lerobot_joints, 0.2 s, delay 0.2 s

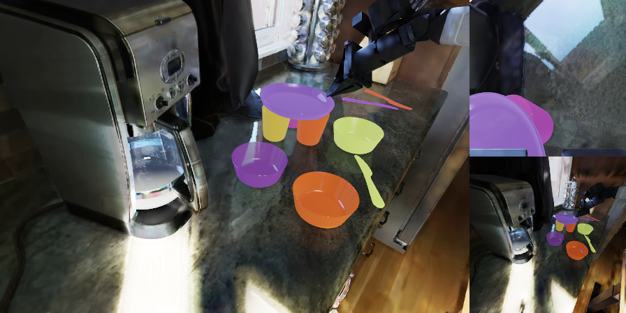R joints -17 116 109 -35 -7 32, 527 -119 113, 73 -10 -67, -52 -71 -46, 1. Camera 271 548 411, 52 -60 -60, -75 -66 2
{"j1.pos": -17.4, "j2.pos": 116.2, "j3.pos": 108.9, "j4.pos": -35.4, "j5.pos": -7.0, "j6.pos": 32.4, "grip.pos": 2}

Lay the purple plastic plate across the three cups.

{"j1.pos": -17.2, "j2.pos": 115.8, "j3.pos": 108.3, "j4.pos": -33.5, "j5.pos": -5.6, "j6.pos": 33.7, "grip.pos": 0}
